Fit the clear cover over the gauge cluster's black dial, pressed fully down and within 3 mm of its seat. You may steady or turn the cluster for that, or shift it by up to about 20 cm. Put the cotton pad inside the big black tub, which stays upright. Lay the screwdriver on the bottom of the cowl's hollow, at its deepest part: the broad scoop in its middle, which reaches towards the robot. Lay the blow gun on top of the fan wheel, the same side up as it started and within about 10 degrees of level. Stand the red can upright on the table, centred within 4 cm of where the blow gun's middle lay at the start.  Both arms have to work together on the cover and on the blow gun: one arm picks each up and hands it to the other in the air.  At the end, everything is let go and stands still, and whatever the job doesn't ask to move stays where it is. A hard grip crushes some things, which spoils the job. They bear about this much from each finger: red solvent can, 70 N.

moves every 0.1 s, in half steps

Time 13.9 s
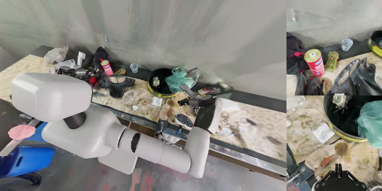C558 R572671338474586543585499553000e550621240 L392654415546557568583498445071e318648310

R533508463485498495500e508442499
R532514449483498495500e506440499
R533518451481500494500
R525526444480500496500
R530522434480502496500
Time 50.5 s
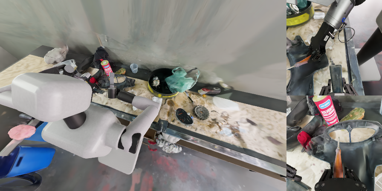C558 R419683389470565569595527516025e514644315 L392678371560578482472500404032e308607316

R514522499502500466490e481438545
R522518502504500468490e485444536
R527512507505500472490e487452528
R525510507504502478490e488462520
R521506508503502484490e489472514
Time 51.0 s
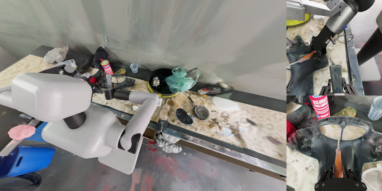C558 R425687389487570571599503516025e511633322 L392678371560578482472500404032e308607316

R509502506502500490490e492484509
R503498505e495492505
hold
hold
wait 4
R503530507
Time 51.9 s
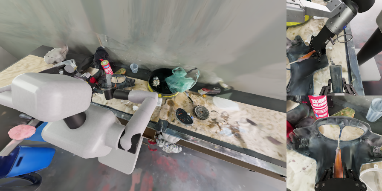C558 R425688390489569571599500516025e510631323 L392678371560578482472500404032e308607316

R504558513
R505560507
R502546502
R498538502
R498536502e489506502
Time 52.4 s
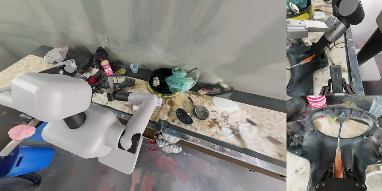C558 R426699392489569571599500515025e508635323 L392678371560578482472500404032e308607316

R498534502e489504504
R499530504
R499528504
R498532502
R498532502
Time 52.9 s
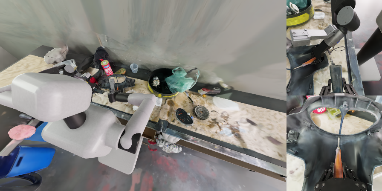C558 R426707394489569571599499516025e506637323 L392678371560578482472500404032e308607316

R498520500500502500516
R498510498500502500516
R496504497500500500513
hold
hold
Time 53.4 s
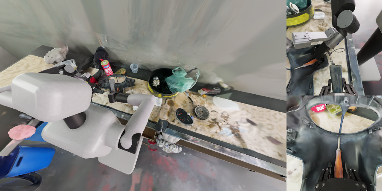C558 R426708394490569572599499515039e506637323 L392678371560578482472500404032e308607316

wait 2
R502454490
R504406480
R499382484502494502500
R499388484502492502500
R497410483504482503500
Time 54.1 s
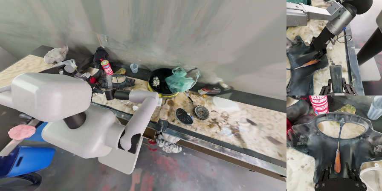C558 R426688388486570570598500519039e512629323 L392678371560578482472500404032e308607316

R491426482504472503500e544438494
R495442481502466500500e547438486
R495444485504462499500
R495452483504464501500
R493454482504464503500
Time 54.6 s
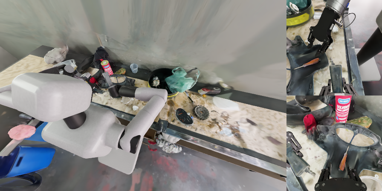C558 R422675383463569562587501550039e523617319 L392678371560578482472500404032e308607316

R489460480504462501500
R489462480504464501500
R486470479502464500517
R484476479502462500517
R483482481504464501511
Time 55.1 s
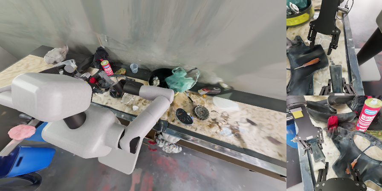C558 R416668376442567546563501578055e528610315 L392678371560578482472500404032e308607316

R481488480502466500500
R476494477502464500500
R473496479502464500500
R471502478502466500500
R470504484502468500500
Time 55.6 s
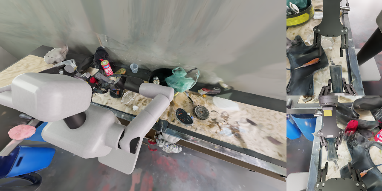C558 R409668369429565525534501594056e527607316 L392678371560578482472500404032e308607316

R472512489500476500500
R470516495502484500500
R472524499502490500500
R476528500
R482524501
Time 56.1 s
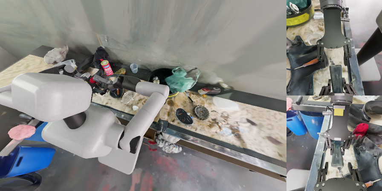C558 R402672368426565518524500597056e521608321 L392678371560578482472500404032e308607316

R488512500
R492510501
R491512502
R489514502
R490512500
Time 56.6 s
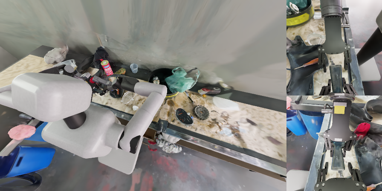C558 R400675369426565518524500597056e519610322 L392678371560578482472500404032e308607316

R490510500
R492512501
R494510501
R496506501498498500460
R498500502500498500460
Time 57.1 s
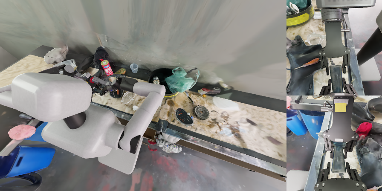C558 R398678369426565517523500597041e517611323 L392678371560578482472500404032e308607316

R500498500500500500460
R500498500500500500462
R500498500500500500462
R500498500500500500462
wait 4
L500500500500500500516
L500500500500500500516
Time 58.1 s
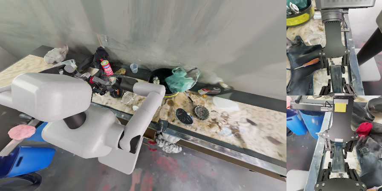C558 R398677369426565517523500597039e517611323 L392678371560578482472500404038e308607316

L500500500500500500513
hold
hold
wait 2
L487464504499492492500
L474428507497484485500
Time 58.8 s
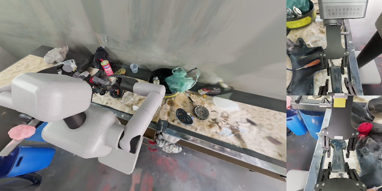C558 R398677369426565517523500597039e517611323 L391673370565575483476500403046e307606313

L470412511497480483500
L480410511499480484500
L487448506499488492500
L494484501
hold
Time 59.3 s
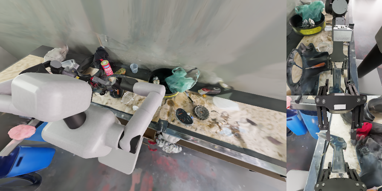C558 R398677369426565517523500597039e517611323 L388659372572568490486500401046e306600305

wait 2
R506500503e505502497
R522498514500506502490e516504491
R549498533499512504490e530504481
R574498548497516504490e544506471
R599498559497520504490e554508461
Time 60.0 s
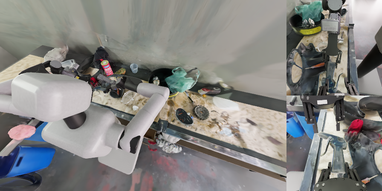C558 R409676376426564522531502595039e524612318 L388659372572568490486500401046e306600305

R625498570499526506490e564510449
R652498571499532506490e571510436
R677500567497534506490e573510422
R697500557497536506490e574510410
R720502544499540504490e572508397
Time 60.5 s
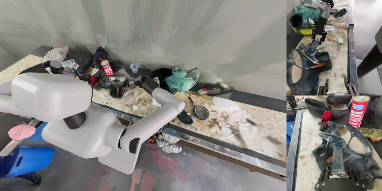C558 R450675391432561541555506583039e541614300 L388659372572568490486500401046e306600305

R735504525499542504490e566506386
R747504505497542504490e555504376
R754504480498544502490e545500368
R756504456500544500490e534496362
R753504429498544500490e520494357
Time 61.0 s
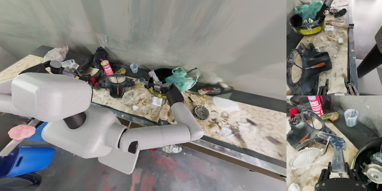C558 R511675387449560562581508559039e552614268 L388659372572568490486500401046e306600305

R745502405498544498490e506490359
R729498383499542496490e493486362
R714496366497542495490e480484368
R694490355497540495490e470482377
R670488348497538493490e462480387
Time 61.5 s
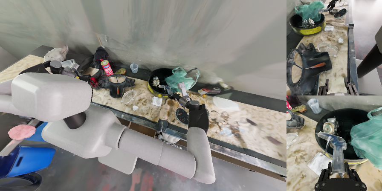C558 R564672356475562574596506527039e549610236 L388659372572568490486500401046e306600305

R646486346497534493490e456480398
R621484351495530495490e453480412
R601484362495528495490e455482427
R579484378497524495490e456484439
R559488399497518495490e464486453
